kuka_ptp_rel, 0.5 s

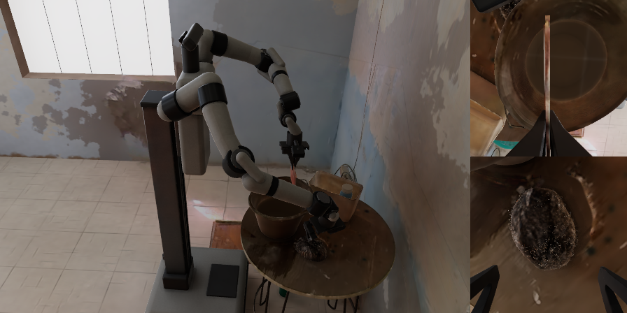R joints -33 38 -32 -60 -31 -31 -73, 516 -274 105, -13 22 -97, 88 48 0, 88. L joints -67 15 -73 -102 49 68 -18, 412 -99 274, 2 -26 -97, -99 -10 0, 3. Torso joints 709. Base. Camera 303 -1325 1150, -7 82 -56, 100 9 0

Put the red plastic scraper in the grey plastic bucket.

R: GRIP(89.5)
L: PTP_REL {A1 -0.76, A2 -1.29, A3 -1.80, A4 -2.16, A5 -0.96, A6 -0.53, A7 -1.18}
L: GRIP(0.0)
